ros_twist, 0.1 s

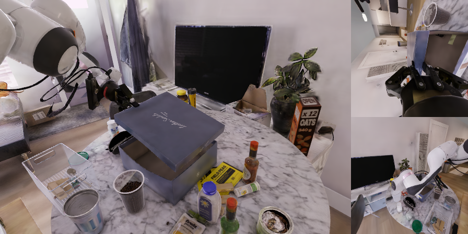R 572 158 261, 4 -94 -34, 1 34 -94, 31. Camera 160 -420 578, 66 59 -47, 64 -77 -7

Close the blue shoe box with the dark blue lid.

twist: {linear: {x: -0.006, y: -0.007, z: -0.038}, angular: {x: 0.18, y: 0.04, z: 0.01}}
gripper: {position: 0.000}
